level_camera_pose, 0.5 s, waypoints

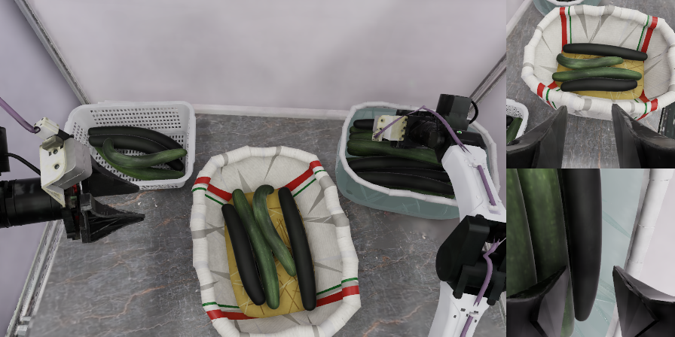R 428 765 559, -18 69 70, 7 -70 71, 44. L -172 474 210, 90 31 30, 32 -2 -95, 44. Camera 888, 1 87 49, 100 -1 0
R607691390482569570507430571044 L457619302590531530532498405044

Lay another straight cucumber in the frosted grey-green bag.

R600676377488572568540440570044 L457619302590532530532498405044
